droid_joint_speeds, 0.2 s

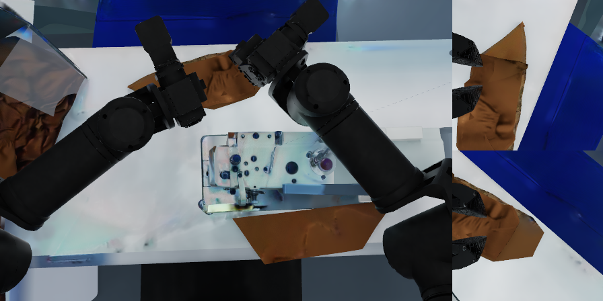R joints -58 -14 60 -62 -134 4 -72, 594 -39 91, 24 12 -96, -68 -69 -26, 28. L joints -57 27 -68 -82 127 12 80, 541 94 92, 32 8 -94, 40 -91 6, 27. Camera 321 20 862, 11 -3 -99, 0 -100 3

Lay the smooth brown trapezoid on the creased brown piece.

[0.02, -0.19, -0.12, -0.22, -0.18, 0.17, -0.06, 0.69, -0.02, 0.27, -0.15, -0.33, 0.06, 0.01, -0.16, 0.70]
